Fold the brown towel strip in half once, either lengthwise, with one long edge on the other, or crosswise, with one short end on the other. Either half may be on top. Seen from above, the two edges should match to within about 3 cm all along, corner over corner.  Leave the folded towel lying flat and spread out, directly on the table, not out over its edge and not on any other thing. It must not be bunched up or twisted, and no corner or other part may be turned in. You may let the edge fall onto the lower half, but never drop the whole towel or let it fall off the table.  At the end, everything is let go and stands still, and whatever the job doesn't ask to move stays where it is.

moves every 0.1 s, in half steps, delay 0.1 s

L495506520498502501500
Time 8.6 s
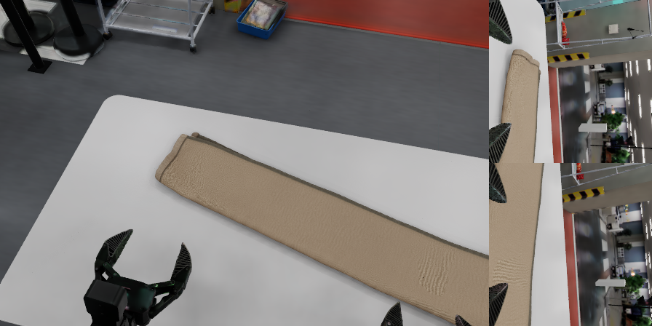C556 R579681305517529594598508480093e549644161 L464676336523516596597507476093e439645191

L493510540496502499500
L487512562494504500489e450520564
L487514570494504500489e435518577
L489512570495506504491
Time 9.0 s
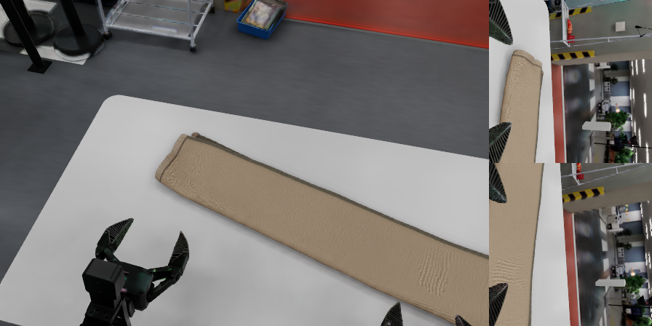C556 R579681305517529594598508480093e549644161 L462679345525519595596505474090e434648199

L493514569494506502489
L488514574494504500492e461508582
L487512570496504499494e456502579
L488514568494506502490
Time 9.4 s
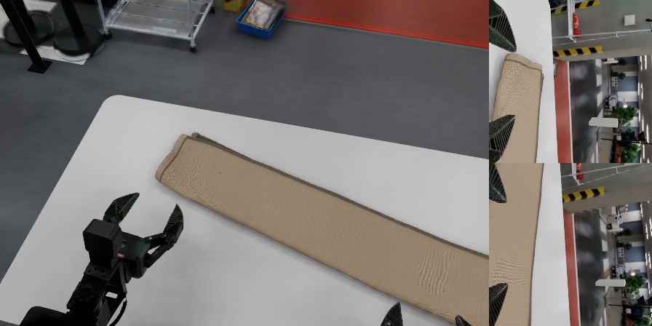C556 R579681305517529594598508480093e549644161 L460682358528524593596503471077e427650214

L491518569492504500492
L488512568494504500494
L489510570496504499490e489496576
L487516572494504500492e492492579
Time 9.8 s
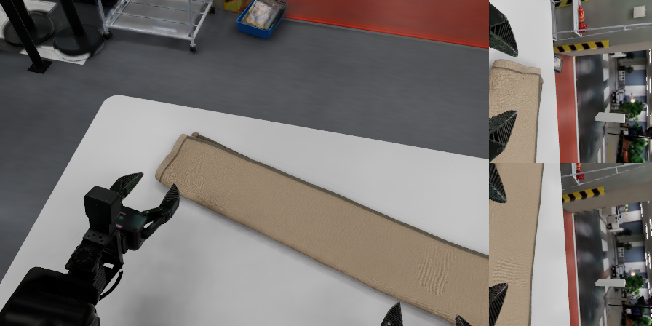C556 R579681305517529594598508480093e549644161 L458686371531528591594502467068e424651228

L489514570494504502494
L493516569494504502491
L495520568494504500492
L497518563496502499494
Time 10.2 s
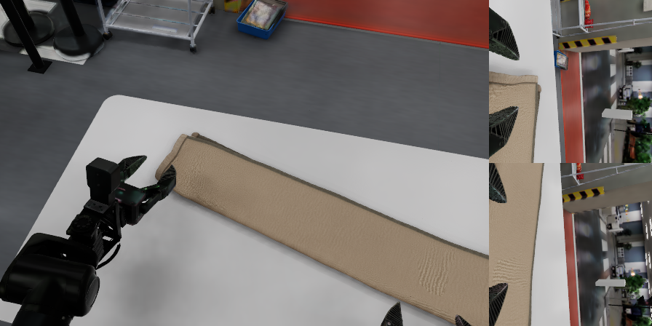C556 R579681305517529594598508480093e549644161 L456690384534533588593500464059e424649242

L498506542
L505508532500502500494
L508516529500502500495
L510516528
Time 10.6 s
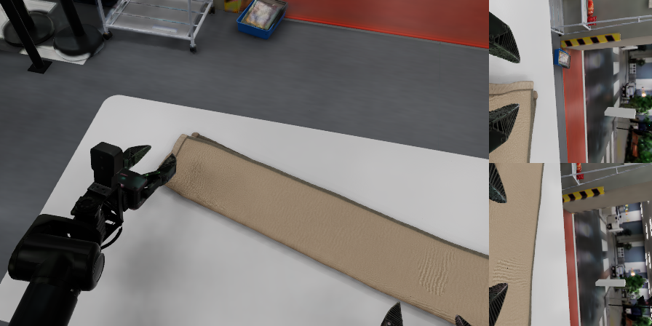C556 R579681305517529594598508480093e549644161 L456693392535534587593500463053e426648252

L513512523
L509508518
L508508514
L508508514
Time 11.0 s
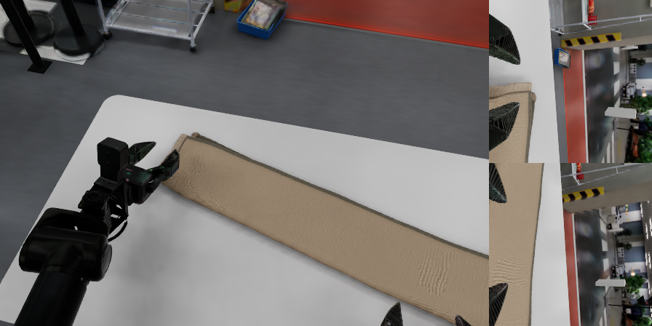C556 R579681305517529594598508480093e549644161 L457695397535534587593500463051e429646257

L508508514
L508506514
L507506510
L507502504
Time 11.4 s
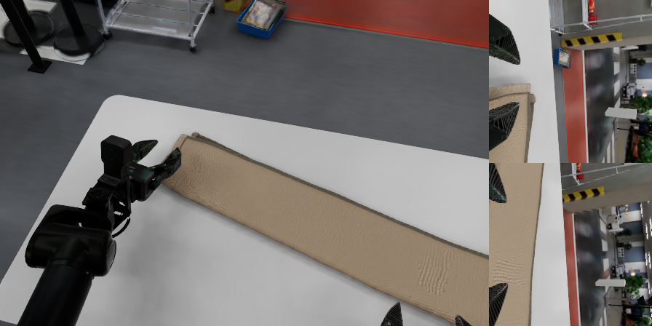C556 R579681305517529594598508480093e549644161 L458697399535534587593500463051e431646260

L504500501
L504500501
hold
L504500501
hold
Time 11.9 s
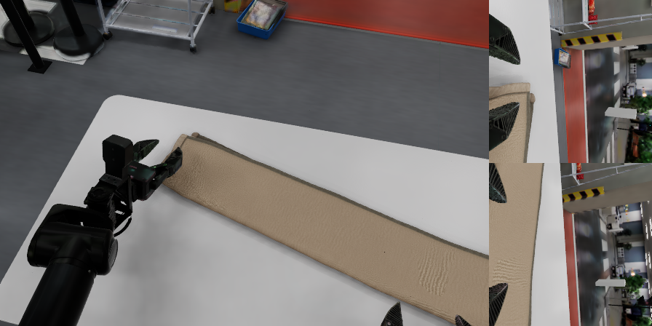C556 R579681305517529594598508480093e549644161 L458697400535534587593500463051e432645261

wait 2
L504504499
L508508500
L510508499
L508508500
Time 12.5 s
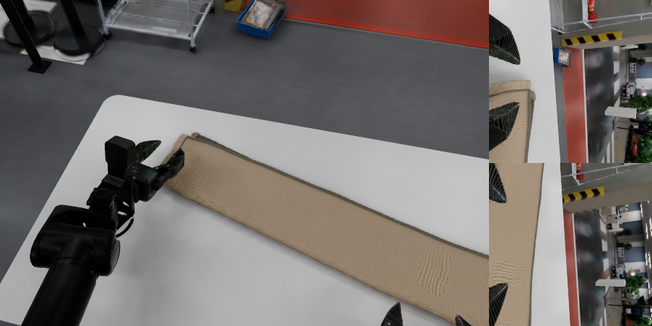C556 R579681305517529594598508480093e549644161 L459698399535534587593500463051e432646261

L508510500
L506512500498498501500
L504512501
L502514499
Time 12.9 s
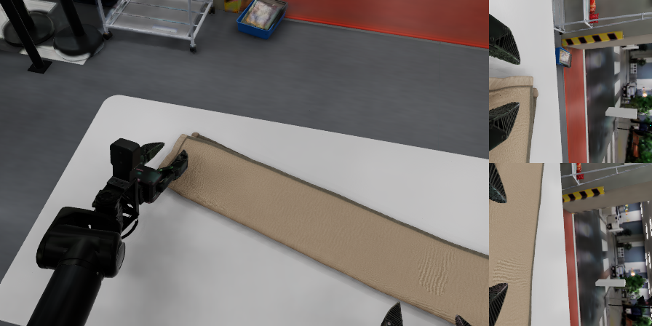C556 R579681305517529594598508480093e549644161 L461700399535534587593500463051e434646262

L502514499
L502514499
L500514500
L500514500
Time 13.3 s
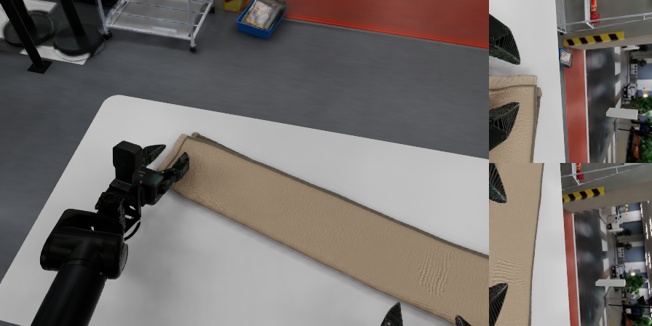C556 R579681305517529594598508480093e549644161 L461702399534534588593500464051e435645263

L499516498
L499520496e496494509
L499522496e496494509
L496526495
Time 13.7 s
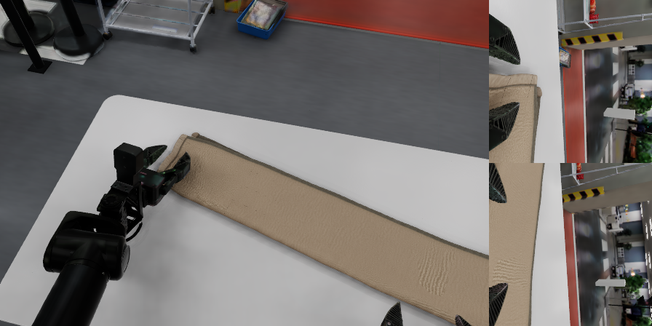C556 R579681305517529594598508480093e549644161 L462703400535533588593499464051e436645265

L500500500500500500500
L500500500
hold
L496504499
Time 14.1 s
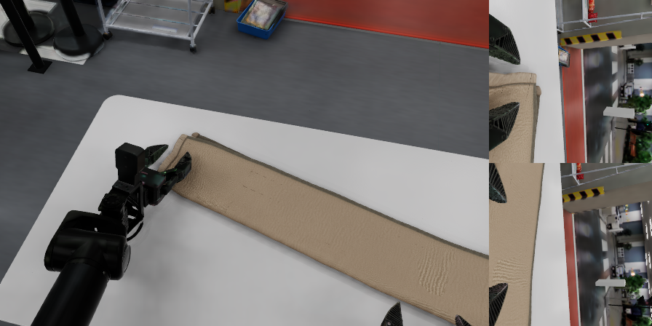C556 R579681305517529594598508480093e549644161 L462703400535532588593499463050e436644266

L498504499500500500460
L498504499500500500460
L498504499500500500460
L499508496498500501475
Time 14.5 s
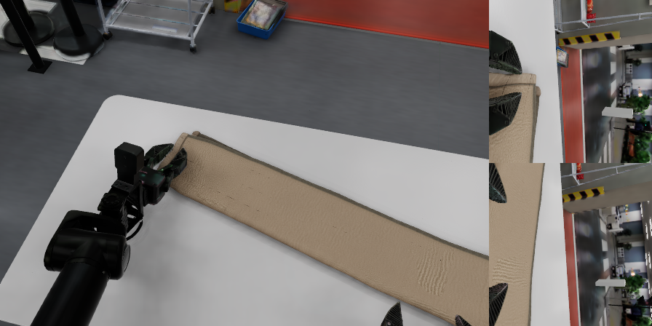C556 R579681305517529594598508480093e549644161 L462702401535531588593500463019e436644266

L498512494498500501487
L499510496498500501491
L499508496498500501491
L499508496498500501491
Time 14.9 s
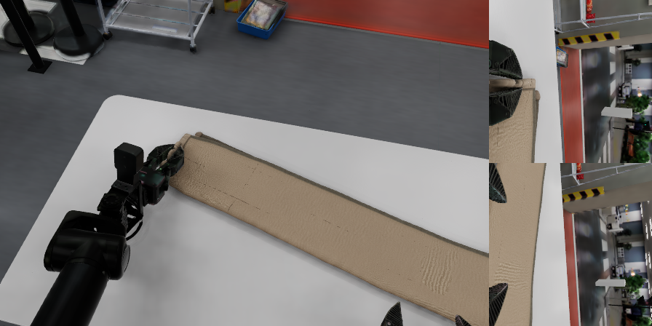C556 R579681305517529594598508480093e549644161 L462702401535531588593500463010e435644266

L499508496
L499508496
L499508496
L499508496
L499508496
L499508496
L499508496
L499508496
L491488496502500508491
L484468494504500515491
L469434494512502526491
L464402498520502532491
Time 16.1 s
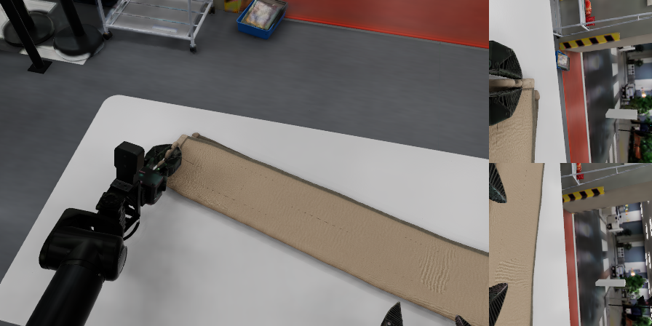C556 R579681305517529594598508480093e549644161 L460699400532533589593507464010e432645262

L462390496522502533491
L465392495522504533491
L465392495520504534491
L463392496520502534491
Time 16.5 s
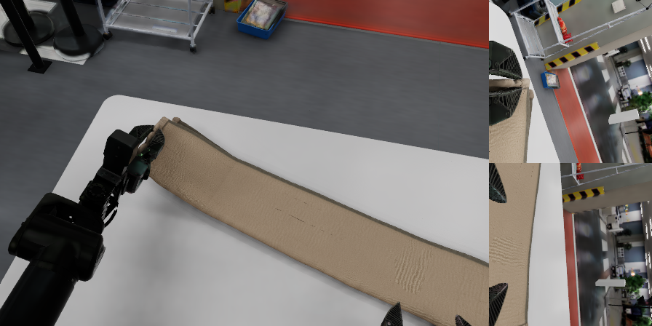C556 R579681305517529594598508480093e549644161 L452681399526529592587534465010e420643256

L463390496522502533491
L463392496520502534491
L463392496520502534491
L466388497522502533491
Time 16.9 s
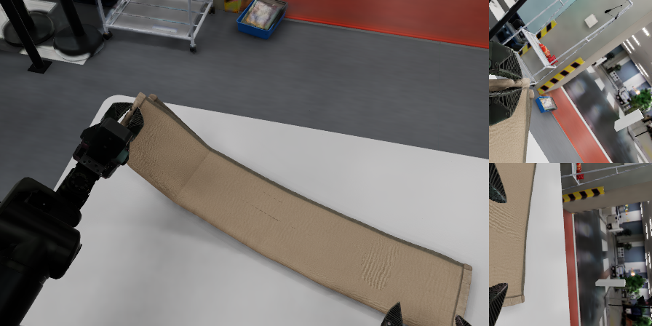C556 R579681305517529594598508480093e549644161 L444661398520522595576558470010e409638252

L463392496520502534491
L465392495520504534491
L465390495521504536491
L465392495521502536491
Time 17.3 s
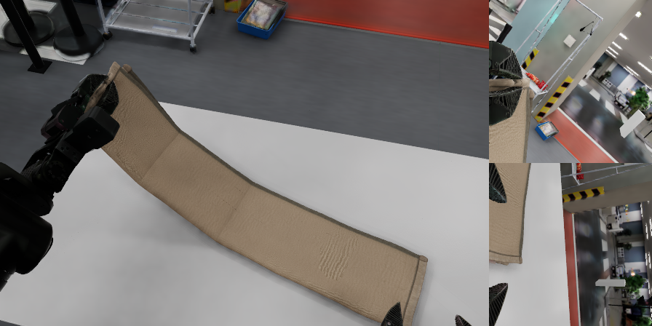C556 R579681305517529594598508480093e549644161 L436641397517514598559578479010e399631251

L465392495520502534491e461458495
L465392495520502534491
L465392493520502534491
L467392493521504536491
